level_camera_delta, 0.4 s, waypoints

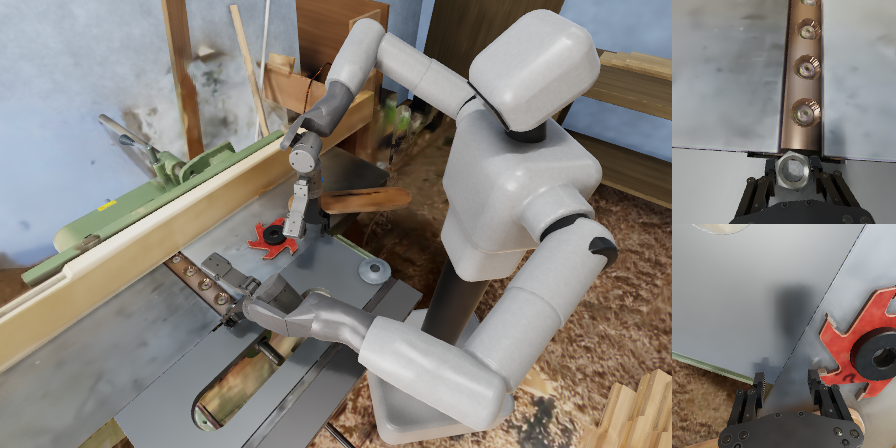R -62 696 641, 0 100 0, -98 1 22, 45. L -240 722 418, -57 74 36, 53 0 85, 35. Camera 758, 0 72 69, 100 0 0

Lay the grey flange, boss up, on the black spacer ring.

R637514418501498501501 L500500500500500500465
